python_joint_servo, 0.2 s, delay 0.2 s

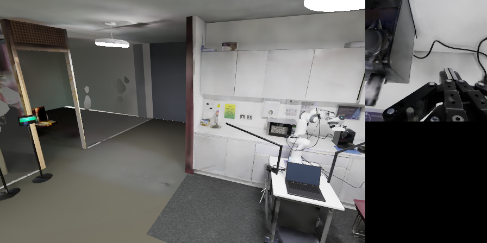R joints -27 0 -28 -114 52 136 -84, 466 -486 278, 73 -9 -68, 6 100 -7, 0. Camera -2589 581 1160, 88 36 -30, 37 -93 0
arm.servo_j([-0.463, 0.000, -0.483, -1.984, 0.905, 2.381, -1.459])
arm.gripper.move(0.000)

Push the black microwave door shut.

arm.servo_j([-0.427, -0.214, -0.379, -2.256, 0.776, 2.564, -1.316])
